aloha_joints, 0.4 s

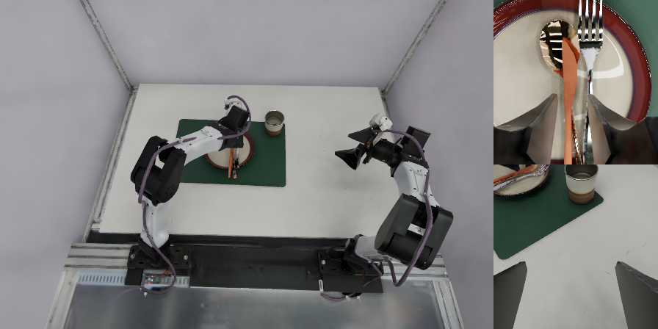R joints -24 79 48 -12 -74 -40, 336 -286 195, 59 78 -19, 79 -61 -2, 86. L joints -33 114 78 -18 -20 -26, 426 89 65, 65 0 -76, 0 -100 0, 27. Camera -166 15 950, 49 2 -87, 3 -100 -1
[-0.580, 1.983, 1.370, -0.312, -0.357, -0.448, 0.31, -0.427, 1.377, 0.844, -0.217, -1.284, -0.702, 0.99]

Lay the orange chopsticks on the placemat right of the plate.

[-0.578, 2.026, 1.300, -0.201, -0.358, -0.445, 0.30, -0.427, 1.378, 0.843, -0.212, -1.280, -0.701, 1.00]
